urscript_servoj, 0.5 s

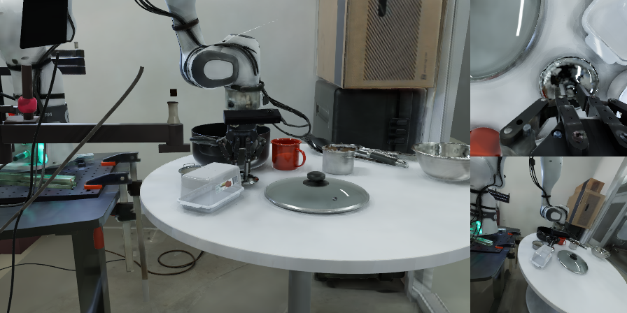R joints -21 29 14 -135 -20 162 -81, 492 -34 35, -1 1 -100, -100 -3 1, 18. Camera 341 -1095 346, 12 96 -25, 99 -13 0
servoj([-0.3682, 0.5105, 0.2385, -2.3517, -0.3521, 2.8220, -1.4095])
rq_move(199)

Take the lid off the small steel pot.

servoj([-0.3515, 0.5494, 0.2210, -2.3185, -0.3645, 2.8352, -1.3986])
rq_move(255)
